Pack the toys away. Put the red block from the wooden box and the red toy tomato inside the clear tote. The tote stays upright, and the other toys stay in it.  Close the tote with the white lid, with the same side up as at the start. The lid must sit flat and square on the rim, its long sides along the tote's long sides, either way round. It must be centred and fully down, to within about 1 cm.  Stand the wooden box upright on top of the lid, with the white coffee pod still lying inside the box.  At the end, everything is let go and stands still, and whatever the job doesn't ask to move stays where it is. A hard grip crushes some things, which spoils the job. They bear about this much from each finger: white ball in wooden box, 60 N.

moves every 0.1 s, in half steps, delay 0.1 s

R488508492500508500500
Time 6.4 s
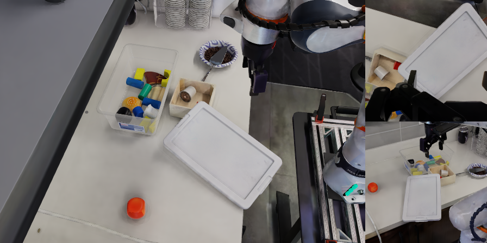C553 R538664402503600508510508401087e656596382

R478516485500514500500
R459528471498526501500
R442538459500534503500
R429546452498542504500
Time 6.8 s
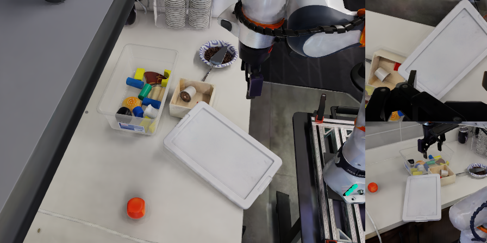C553 R536666400504600509503509400087e653595382

R422550450497546502500
R432540459497540502500
R431538461497540502500
R425536460495544504500
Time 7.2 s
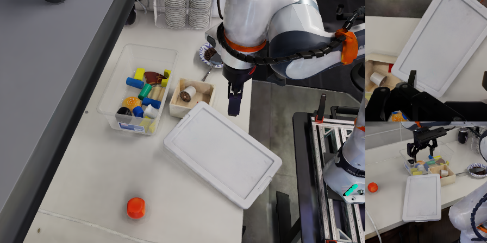C553 R528674393504600508484509402087e645593381

R432530462495540504500
R428532460497540502500
R425536457497544502500
R431532461496538501500
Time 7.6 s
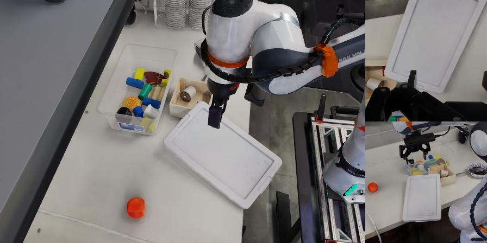C553 R519680388504600507466508406087e636591381

R428536457494540502500
R422538457494544502500
R431532461495540504500
R427536456494540502500
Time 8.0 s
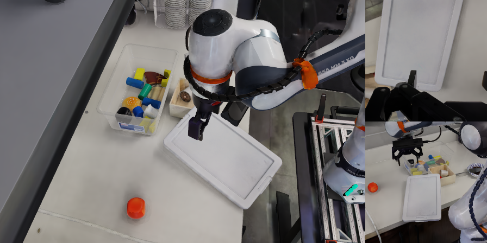C553 R511686382504600506448507415087e626591382

R423538454495542504500
R431532461497538502500
R426536459497540502500
R422540460498544501500
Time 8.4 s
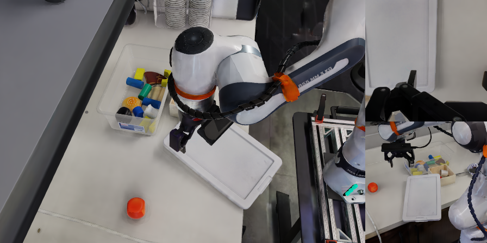C553 R502692375503600504433505426087e616592382

R430534466498538501500
R424538466498540501500
R422542462500542503500
R427536466501538502500
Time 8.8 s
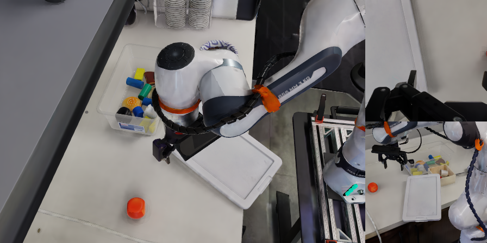C553 R494698369503600501420503440087e606594383

R425540460501538502500
R421542455501540502500
R428536460502536503500
R424540458501538502500
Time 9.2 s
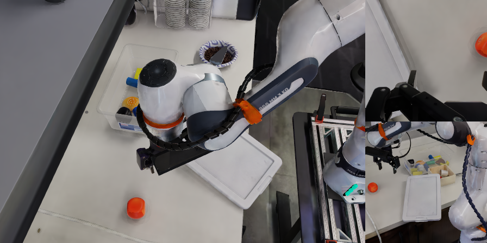C553 R485704363503600501410503456087e595598384

R421542458500542503500
R427536463500538503500
R426538464502536503500
R430536469502534503500
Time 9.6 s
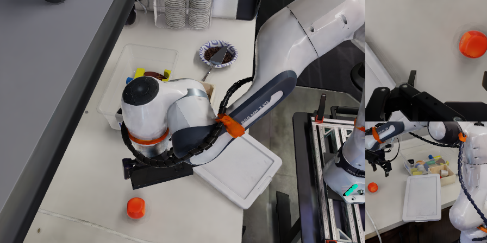C553 R478709358502600499404502472087e587602383

R432534469502532503500
R442528475502528503500
R448524480502524503500
R455518485502520503500
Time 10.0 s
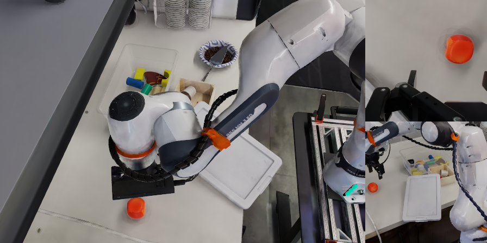C553 R470714352502600499401501488087e579607382

R460514488502518503500
R465512492502514503500
R468510492504514502500
R469510494504512502500
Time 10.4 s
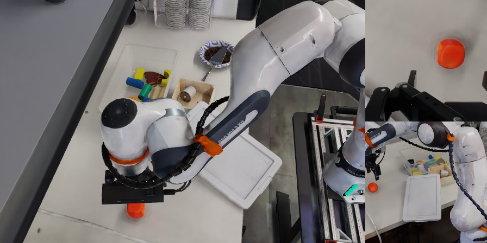C553 R466717350501600499400501496087e575610381

R471510492504512502500
R473510495503510500500
R479506499503508500500
R483504501503506500500
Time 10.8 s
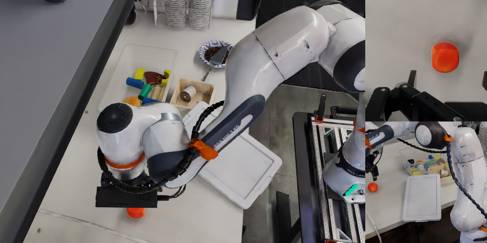C553 R464718348501600498400501500087e573612380

R487500503
R490498503
R492498503
R492498503
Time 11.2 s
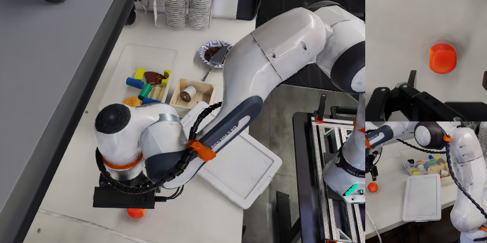C553 R463718348500600498400500501087e572613380

R495500504
hold
hold
hold
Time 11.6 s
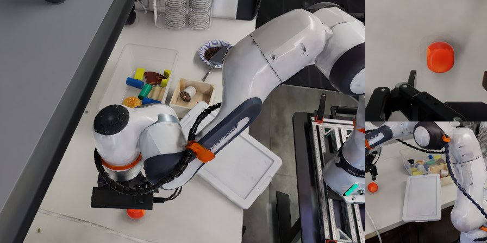C553 R462718348500600499400500502087e572613379

hold
hold
hold
R502530499
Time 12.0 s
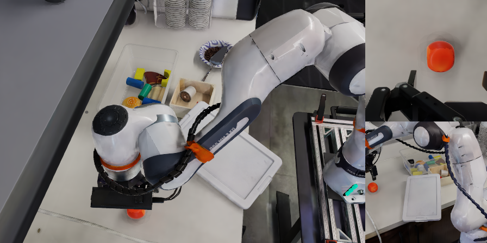C553 R462718349500600500400500503087e571614379

R502556499
R502562499
R499568498
R498564497
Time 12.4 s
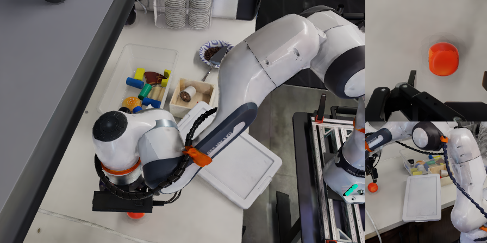C553 R462724349502600500400502503087e569616379

R498556497
R499546498
R502538499
R502526499
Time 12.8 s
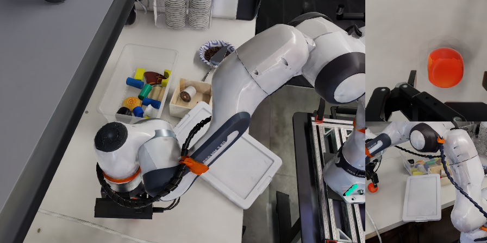C553 R462732349503600500400503502087e566619378

R502520499
R502518499
R502520499
R504522499
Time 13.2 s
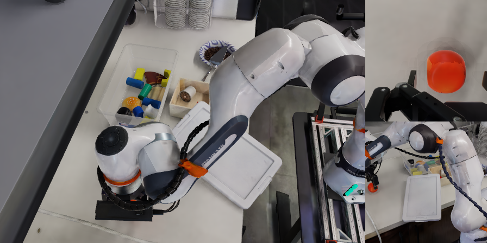C553 R462735349503600500400502502087e565620378

R504524499
R504520499
R504514499
R503508500
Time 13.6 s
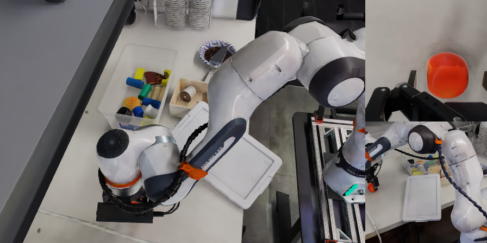C553 R462738348503600500400503502087e565621378

R503504500499500506460
R503502500499500506460
R506502501498500504460
R508498501500500503460
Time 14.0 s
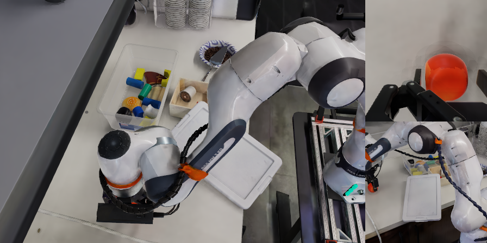C553 R461739348501600500400501502071e564621378

R507494502500500500460
R507490502500500500460
R504490502500500500460
R504492502500500500460
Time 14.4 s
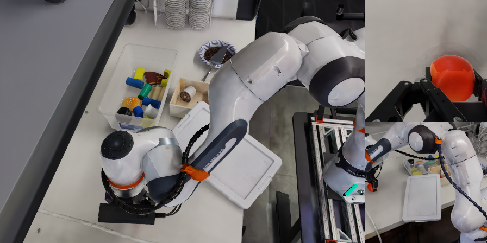C553 R462739348500600500400500502050e565621378

R503496500500500500460
hold
hold
hold
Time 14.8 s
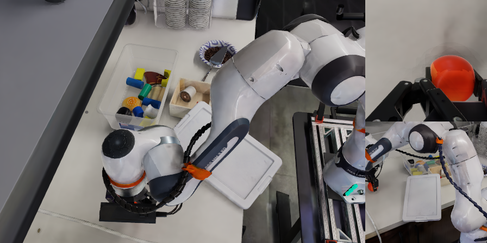C553 R462738349500600500400500502050e566620378

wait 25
R498470507500498500490
R498438517500494500490
R502412554500482500490
R510394594500468497490
R520400612499462496490
